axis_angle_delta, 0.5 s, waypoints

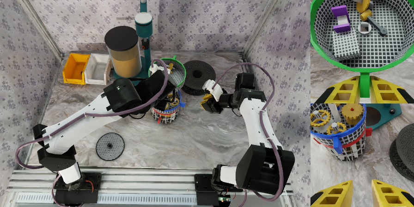R 314 -246 174, 39 62 -68, 85 -53 0, 22. L 266 -47 314, 63 -24 -74, -37 -93 0, 9. Camera -84 -49 877, 48 2 -88, 1 -100 -2

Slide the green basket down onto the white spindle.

right position: 0.0 0.0 0.0; rotation: 0.43 0.65 -0.62 0.1; gripper: 2.3
left position: -0.1 -0.1 -0.6; rotation: -0.28 -0.40 -0.87 0.4; gripper: 0.0
